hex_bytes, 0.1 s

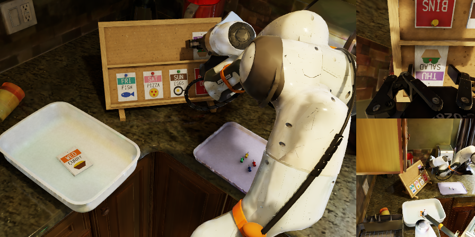R 133 653 1068, -18 58 79, -97 0 -23, 70. Camera 837, 5 68 73, 100 -8 0

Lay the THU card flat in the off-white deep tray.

80C7F67FB80A8127F9280
